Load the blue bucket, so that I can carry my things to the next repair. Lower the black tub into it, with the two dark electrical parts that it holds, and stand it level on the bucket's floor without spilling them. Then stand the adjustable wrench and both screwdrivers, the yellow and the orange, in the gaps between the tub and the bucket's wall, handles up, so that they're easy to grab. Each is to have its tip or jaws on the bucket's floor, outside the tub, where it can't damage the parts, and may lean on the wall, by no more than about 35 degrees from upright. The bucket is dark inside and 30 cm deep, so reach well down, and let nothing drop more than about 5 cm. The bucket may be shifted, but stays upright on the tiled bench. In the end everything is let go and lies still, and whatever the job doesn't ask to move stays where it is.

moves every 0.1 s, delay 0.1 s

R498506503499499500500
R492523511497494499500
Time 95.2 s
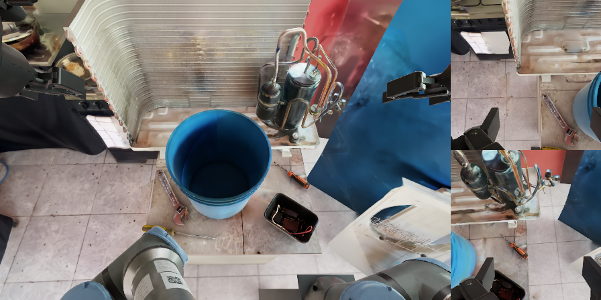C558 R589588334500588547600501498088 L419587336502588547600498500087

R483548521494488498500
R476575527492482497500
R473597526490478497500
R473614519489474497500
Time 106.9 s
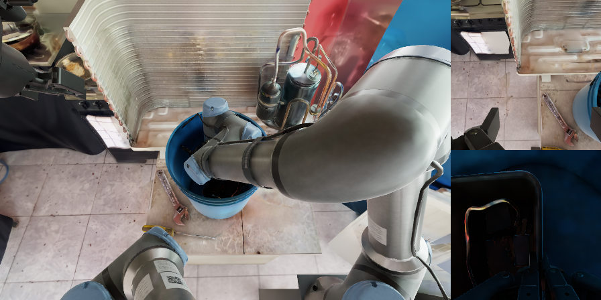C558 R494704342500596471422518560005 L419587336502588547600498500087

R500500500500500500520
R500500500500500500507
R500491501
R500483502
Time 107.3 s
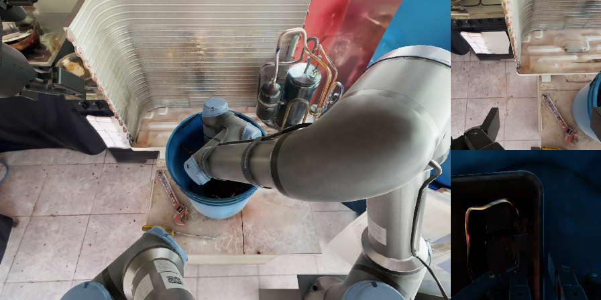C558 R494704342500596470422518559024 L419587336502588547600498500087

R499469504
R499463505
R500452504
R500446503
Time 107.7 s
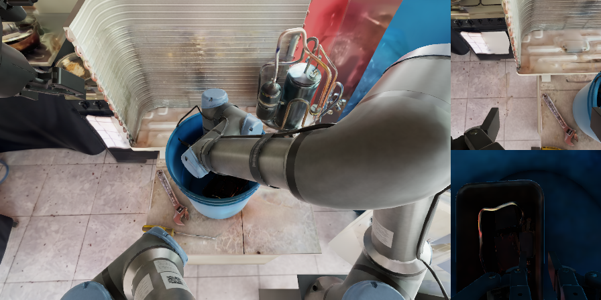C558 R494692343500595470421519559024 L419587336502588547600498500087

R502439502
R503437502
R513437502
R521439502
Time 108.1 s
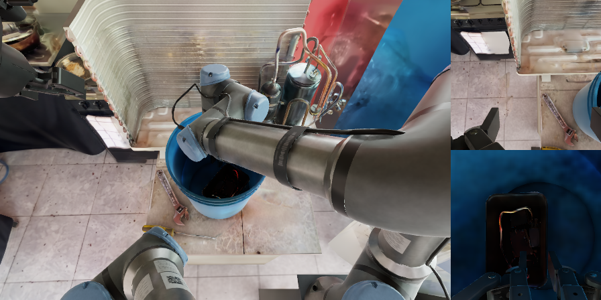C558 R496667343500596470421519559024 L419587336502588547600498500087

R534445503
R539449503
R546455503
R548458503
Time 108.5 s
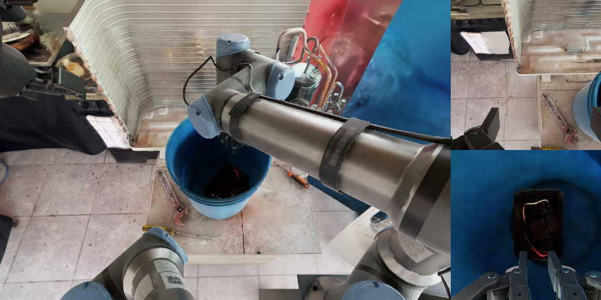C558 R509651344500596470421519559024 L419587336502588547600498500087

R552462503499502502500
R552463503498504505500
R553463502496506507500
R552463502496507508500
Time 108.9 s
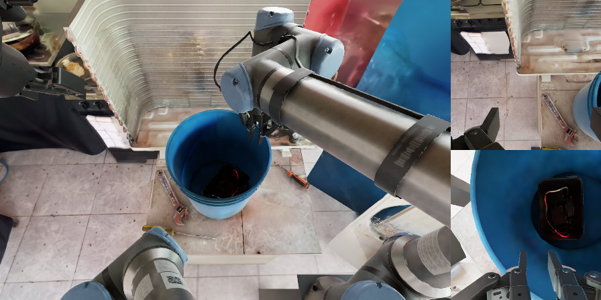C558 R528638344495595468423516562024 L419587336502588547600498500087

R553463502496507508500
R553464502496507509500
R553463502496507509500
R552463503496507509500
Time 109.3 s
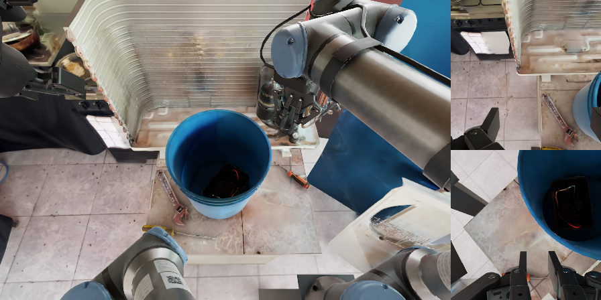C558 R547625344482591464427512568024 L419587336502588547600498500087

R552463503496507508500
R553464503496507508500
R553465502496507508500
R553464502496507508500
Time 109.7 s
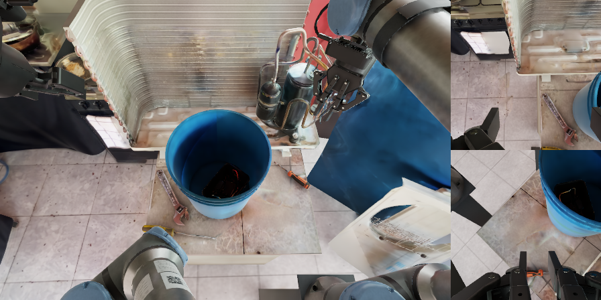C558 R566611345469587462432508573024 L419587336502588547600498500087

R552464502496507508500
R553464503495507509500
R553465502496507509500
R553465502496507509500
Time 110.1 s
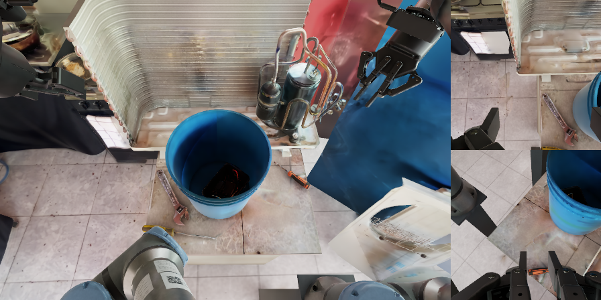C558 R585598345456580460438506578024 L419587336502588547600498500087

R553465502496507508500
R553464503495507508500
R534477502497504505500
R514491501
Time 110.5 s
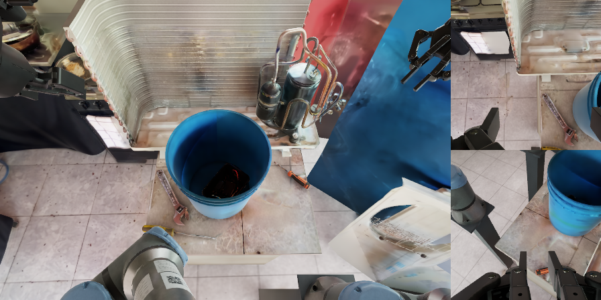C558 R604586346446574460445504583024 L419587336502588547600498500087

hold
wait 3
L496507502499498498500
L486529506495493493500
L473561510490486486500
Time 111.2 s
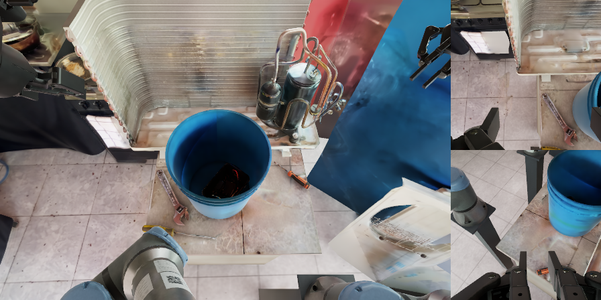C558 R604586346446574460444504583024 L418590337503589546600495503087

L464594510484479480500
L464620503480473475500
L471639491476468472500
L485649475472465470500
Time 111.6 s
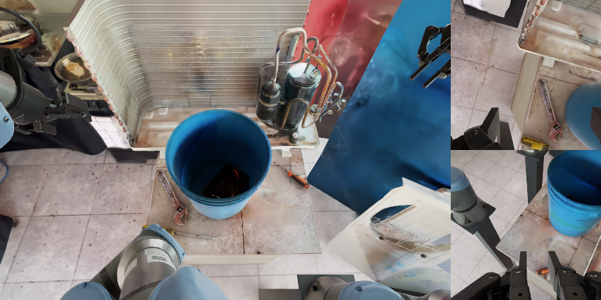C558 R604586346446574460444504583024 L405630338518595527589472537087

L504649459469464470500
L525640446467464470500
L544622438467465472500
L557599436467468475500
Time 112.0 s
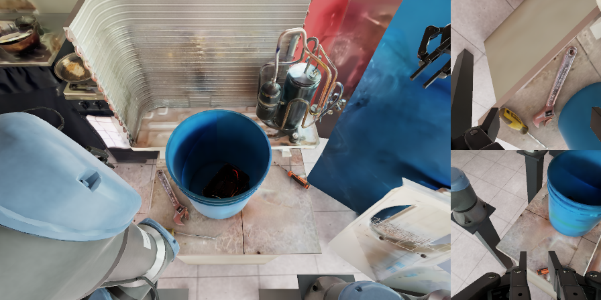C558 R604586346446574460444504583024 L411682321547588503549471582087

L564574439470473478500
L561551448474478481500
L551532460480484486500
L533516476487490491500
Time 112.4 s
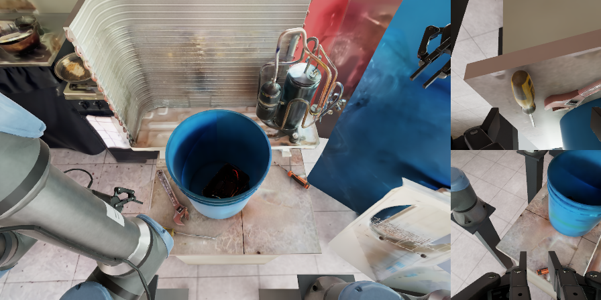C558 R604586346446574460444504583024 L434704300569572491516497599087

L515506489494496496500
L503501497
hold
hold
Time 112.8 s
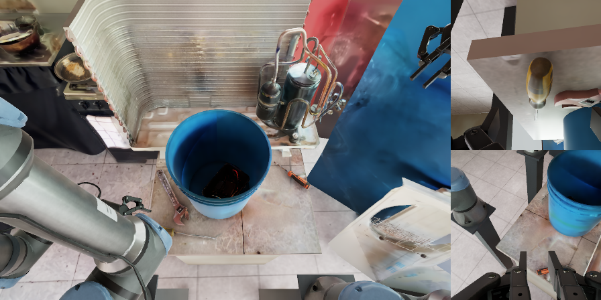C558 R604586346446574460444504583024 L437705298570570490513500599087

hold
L501506499500500500467
L502511499500500501467
L503515498500500501468
L504515498500500500483
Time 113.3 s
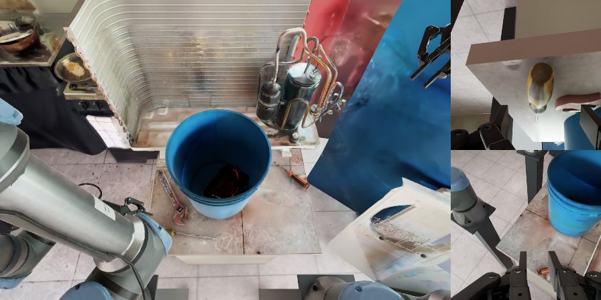C558 R604586346446574460444504583024 L437708298570571491513500599057

L506514498
L507514498
L509511499
L510510499
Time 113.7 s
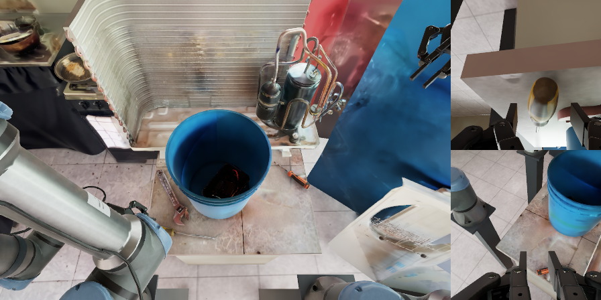C558 R604586346446574460444504583024 L439713297570571491513500599054

L509508499
L508507499
L506505499
L505503500
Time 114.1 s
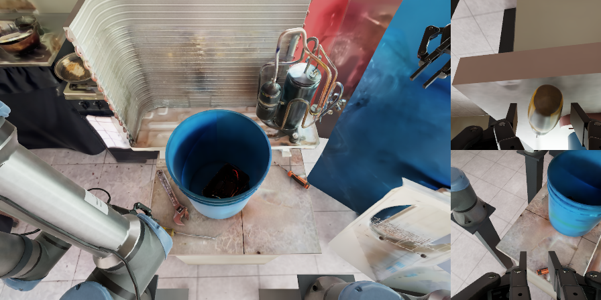C558 R604586346446574460444504583024 L441716297570571491513500599054

L503501500500500500460
L502499500500500500460
L501499499500500500460
L501499500500500500461
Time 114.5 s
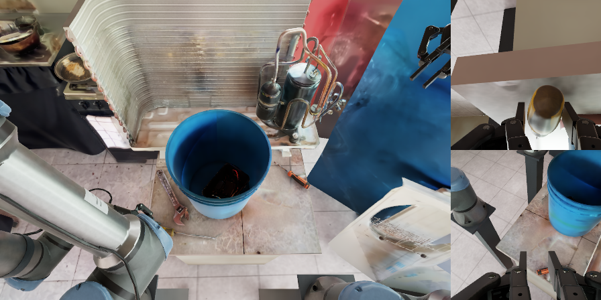C558 R604586346446574460444504583024 L442716297570571491513500599031

L501500500500500500469
L500500500500500500469
L500489500500500500469
L500478500
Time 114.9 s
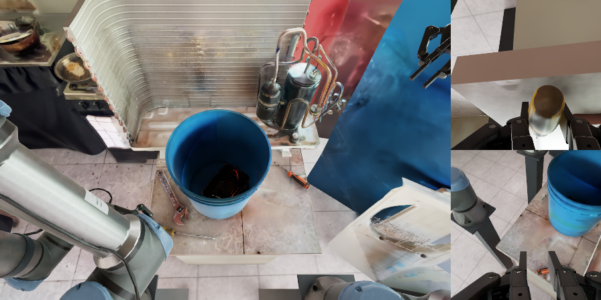C558 R604586346446574460444504583024 L442715297570571490513500599031

L499464502503503504490
L499458504506506507490
L498448506510510512490
L498442507511511513490
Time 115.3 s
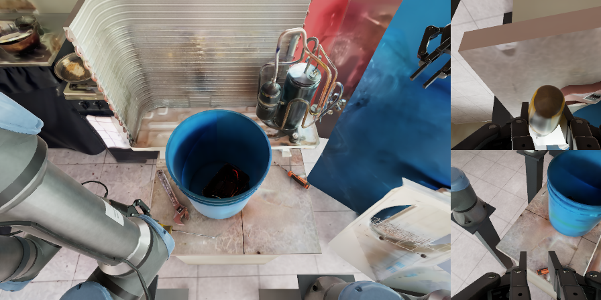C558 R604586346446574460444504583024 L442701298564576491519495598031

L497437508513513515490
L497437508513513515490
L496436509513513515490
L497436509513512515490
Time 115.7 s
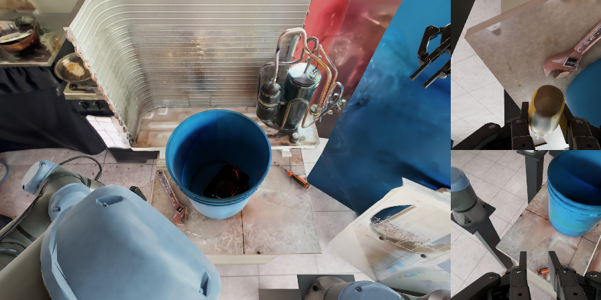C558 R604586346446574460444504583024 L441678301548588496537484592031

L496436510513512515490
L497436509513513515490
L497436509512513514490
L498435509512513514490
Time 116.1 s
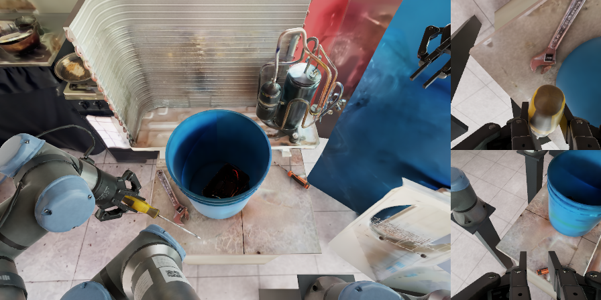C558 R604586346446574460444504583024 L440654304531595504554478581031

L498435509513512515490
L498435510513512515490
L500436511513512515490
L502436513512513514490
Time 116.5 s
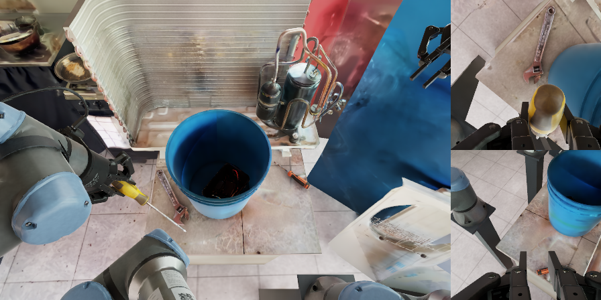C558 R604586346446574460444504583024 L440631308516597517570477568031

L507437517513513515490
L509438521513513515490
L515441525513512515490
L518444528513512514490
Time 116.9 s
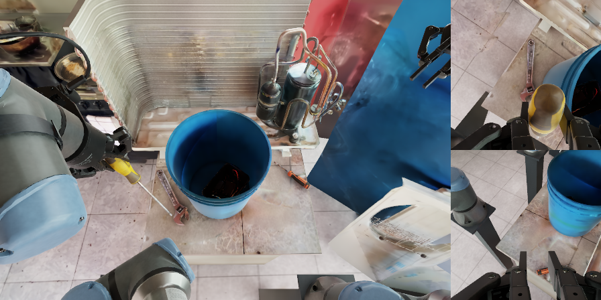C558 R604586346446574460444504583024 L444606316500594533585482550031

L524448531513512514490
L526450534513513514490
L529453536512513515490
L530454537512512515490
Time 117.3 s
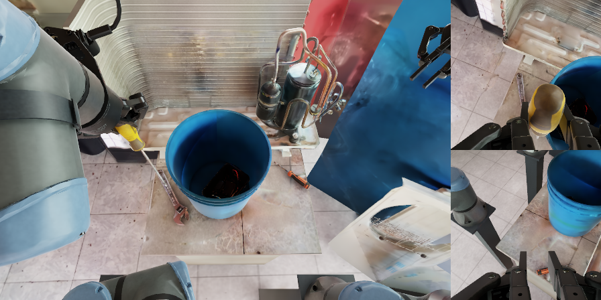C558 R604586346446574460444504583024 L454588328490587549594492533031

L521471524508507509490
L509488510504503503490
hold
hold
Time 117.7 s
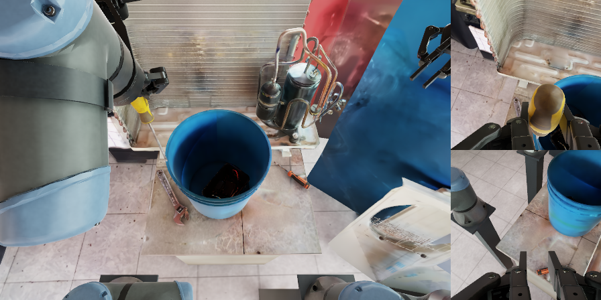C558 R604586346446574460444504583024 L457583332488583554596495529031

hold
hold
L501502504
L503509514500501501490
L508521527
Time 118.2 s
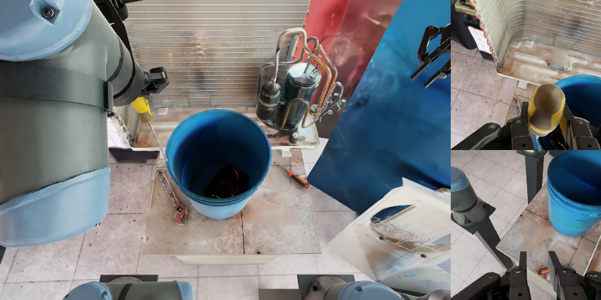C558 R604586346446574460444504583024 L458584334488583554596495528031

L514535539499503501490
L520547547499503500490
L526559551499504501490
L531568549499504501490
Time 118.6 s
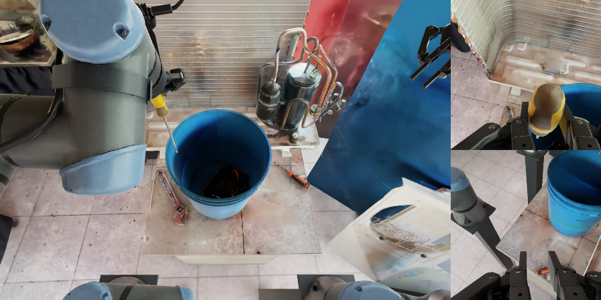C558 R604586346446574460444504583024 L464599350489583554597496525031

L536577544499505501490
L538581536499504501490
L540584526499504501490
L539582516499504502490
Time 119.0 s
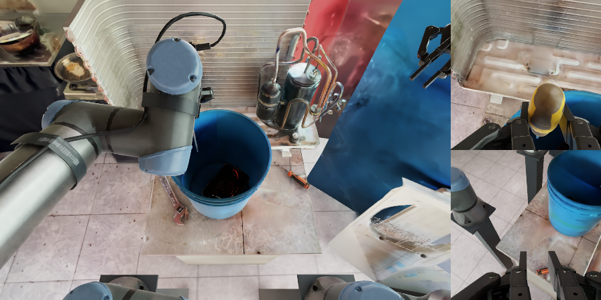C558 R604586346446574460444504583024 L478628364491584554598498520031

L536578507500505501490
L531568500500504501490
L525557496500503501490
L519543494
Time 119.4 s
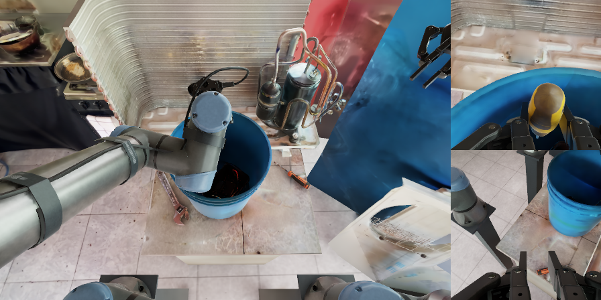C558 R604586346446574460444504583024 L490653365493583555599499515031

L511527495
L505512497
L501504499
hold
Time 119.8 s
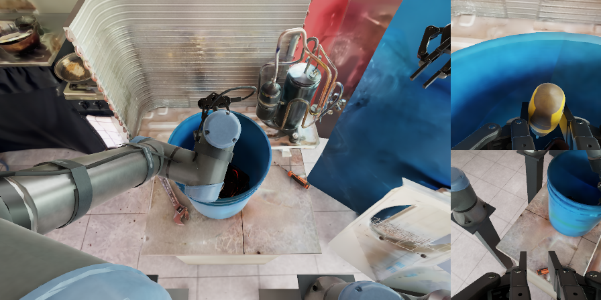C558 R604586346446574460444504583024 L493660364493583555599499514031

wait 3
L500506502497501500490
L500511505495501499490
L500513507493501499490
L499512507494500499490
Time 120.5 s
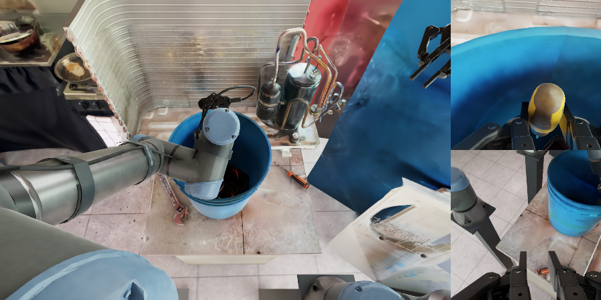C558 R604586346446574460444504583024 L493663365494586550599500513031

L499509506495500499490
L499508505496500499490
L500505504497500499490
L500504503
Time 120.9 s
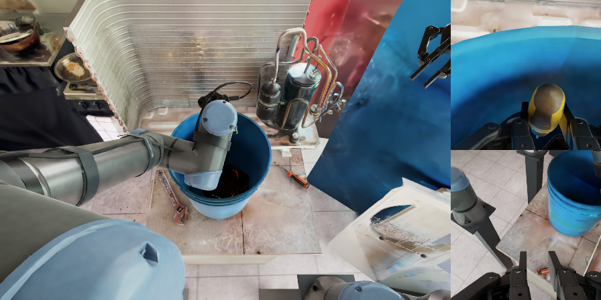C558 R604586346446574460444504583024 L492666366494589545599500513031

L500502502499500500522
L500501502499500500522
L500499502499500500522
L500499501500500500516
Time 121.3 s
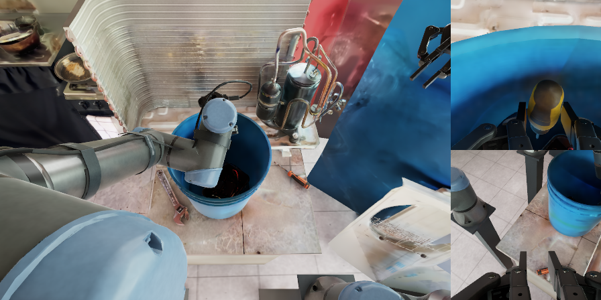C558 R604586346446574460444504583024 L492667367494590544599500513048

L500492497
L501485494
L503475488500498500500
L504470487500497501500
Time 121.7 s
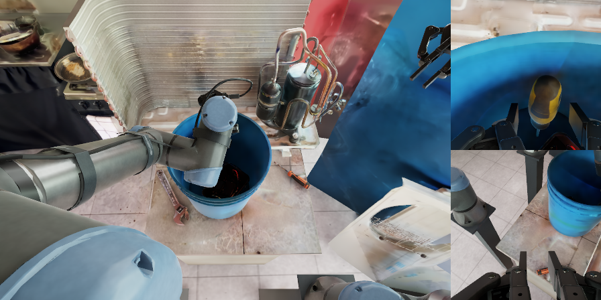C558 R604586346446574460444504583024 L493662364494590544599500514053

L510459491501491503500
L515454496501487506500
L529453502501483508495
L537457506501482508495
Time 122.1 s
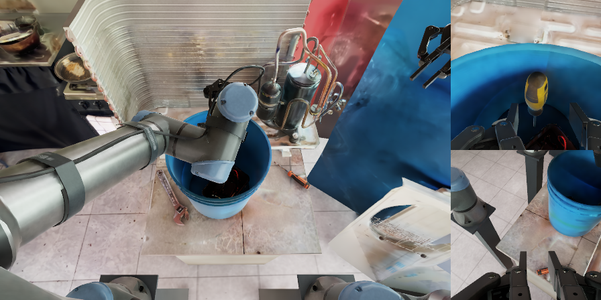C558 R604586346446574460444504583024 L498648362482588543596506528053

L545461509502481508495
L546463509502481508500
L548465508501481508500
L549466508501481508500
